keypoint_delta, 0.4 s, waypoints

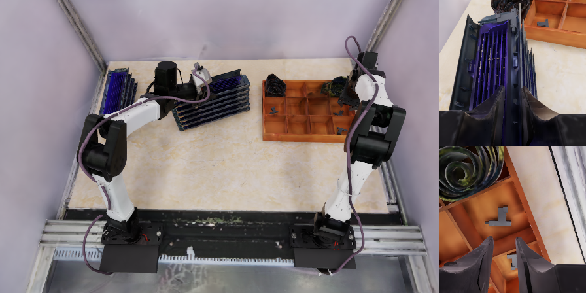R 423 878 638, 22 88 43, 89 0 -45, 26. L -65 786 642, 89 28 36, 31 21 -93, 18. Camera 956, -5 88 48, 100 6 0

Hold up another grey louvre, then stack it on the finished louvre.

R500500500500500500500500500 L500500500503502488496497510
